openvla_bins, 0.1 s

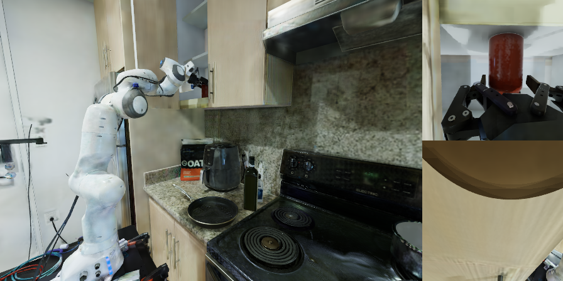R -36 -385 1221, 71 19 67, -67 -11 74, 88. Camera 541, -1 -99 -15

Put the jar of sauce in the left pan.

128 128 128 128 128 128 255
